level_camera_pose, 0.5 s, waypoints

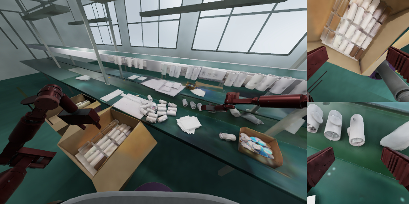R 516 572 625, 9 71 70, 99 0 -13, 70. L -400 467 340, 3 99 12, 100 -3 2, 92. Base. Camera 648, 0 61 79, 100 0 0
R629643406509571570599500487070 L400617335503599512600497502092 B500500500

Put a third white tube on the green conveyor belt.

R628640404509571570599500487070 L400617335503599512600497501092 B500500499
